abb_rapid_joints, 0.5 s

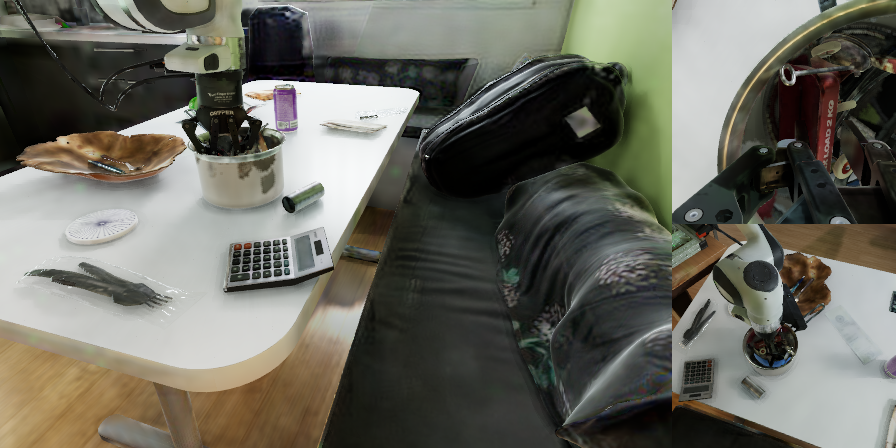R joints 14 41 -9 -98 11 137 115, 653 70 58, -5 3 -100, 88 -46 -6, 31. Camera 272 -516 323, 66 56 -50, 64 -76 0
MoveAbsJ [13.6,41.5,-8.9,-97.7,11.1,136.7,115.3], vmax, fine, tool0;
g_MoveTo 30.5;

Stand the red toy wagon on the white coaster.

MoveAbsJ [13.3,42.1,-8.9,-96.5,10.8,136.0,115.4], vmax, fine, tool0;
g_MoveTo 22.9;
